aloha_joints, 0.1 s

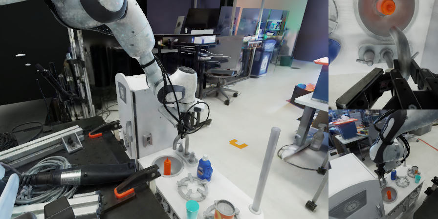R joints 24 75 -7 -74 34 154 -13, 672 231 158, 8 19 -98, -11 98 18, 20. Camera 222 -418 647, 44 80 -41, 88 -48 0
[0.416, 1.316, -0.118, -1.290, 0.586, 2.680, -0.229, 0.23]

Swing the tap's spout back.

[0.404, 1.322, -0.108, -1.279, 0.576, 2.681, -0.270, 0.00]
